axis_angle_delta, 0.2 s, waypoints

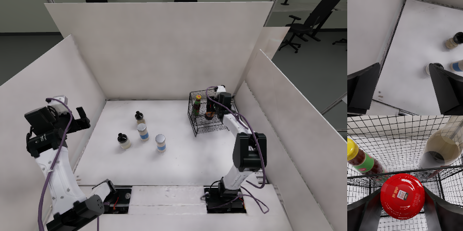R 499 -297 190, 89 7 -46, 8 -100 0, 65. L 258 426 338, 86 24 -46, 27 -96 0, 92. Camera -126 -36 850, 63 0 -77, -1 -100 -1

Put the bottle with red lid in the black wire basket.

right position: -0.3 -0.1 -2.5; rotation: 0.04 1.00 -0.02 2.3; gripper: 2.5
left position: 0.0 0.0 0.0; rotation: -0.20 0.01 -0.98 0.1
